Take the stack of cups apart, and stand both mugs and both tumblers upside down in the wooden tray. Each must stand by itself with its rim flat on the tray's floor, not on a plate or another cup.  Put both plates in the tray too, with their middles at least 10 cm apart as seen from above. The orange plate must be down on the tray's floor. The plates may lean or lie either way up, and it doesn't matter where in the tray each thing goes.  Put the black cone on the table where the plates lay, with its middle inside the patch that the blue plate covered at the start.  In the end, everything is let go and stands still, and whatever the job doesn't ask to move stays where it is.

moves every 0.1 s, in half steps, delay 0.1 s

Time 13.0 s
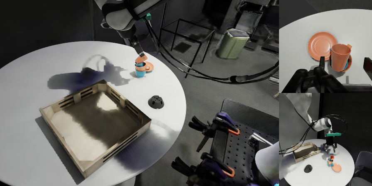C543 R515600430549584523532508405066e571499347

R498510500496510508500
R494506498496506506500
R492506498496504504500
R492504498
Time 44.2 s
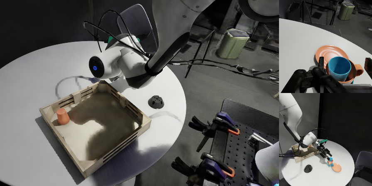C543 R517613431546539580589479458069e560504334

R498508508
R498508506
R498506506
R498506506
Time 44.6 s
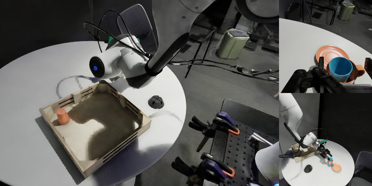C543 R516614432546539580589479459069e560505335

R498506504
R500504502
hold
hold
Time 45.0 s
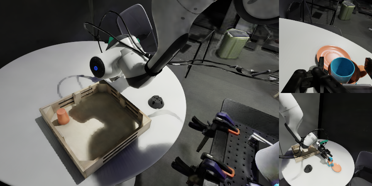C543 R516615433546539580589479459069e560506335

hold
hold
hold
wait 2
R500498500500500500460
